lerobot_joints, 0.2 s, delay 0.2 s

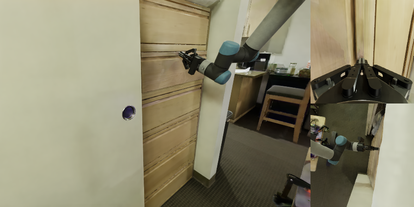R joints -199 -52 107 -76 73 97, 772 -41 693, 94 0 35, -35 0 94, 1. Camera 190 708 734, 69 -63 -35, -68 -74 1
{"j1.pos": -198.7, "j2.pos": -51.7, "j3.pos": 106.6, "j4.pos": -76.1, "j5.pos": 72.6, "j6.pos": 96.9, "grip.pos": 1}

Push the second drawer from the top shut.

{"j1.pos": -198.3, "j2.pos": -50.9, "j3.pos": 105.0, "j4.pos": -75.2, "j5.pos": 72.9, "j6.pos": 96.7, "grip.pos": 1}
